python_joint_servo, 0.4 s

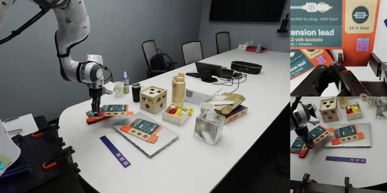R joints -7 38 23 -130 -33 156 -102, 449 189 105, -10 1 -100, -58 -81 4, 49. Camera 123 -661 629, 57 69 -44, 77 -64 -2
arm.servo_j([-0.121, 0.661, 0.405, -2.262, -0.573, 2.726, -1.776])
arm.gripper.move(0.049)

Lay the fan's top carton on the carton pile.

arm.servo_j([0.039, 0.783, 0.406, -2.137, -0.759, 2.632, -2.018])
arm.gripper.move(0.039)
